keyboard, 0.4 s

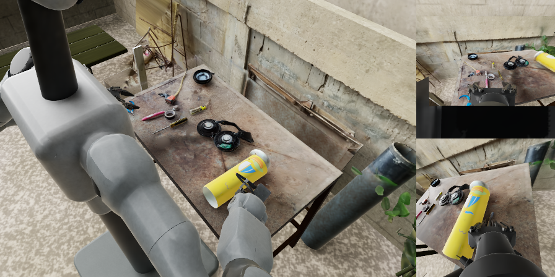R 146 900 516, 13 78 62, 76 32 -56, 21. L -316 792 920, 74 58 34, 42 0 -91, 89. Camera 926, 0 75 66, 100 0 0

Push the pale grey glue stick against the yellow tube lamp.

R> d5 r1 s6 i2 q15 l4 z10
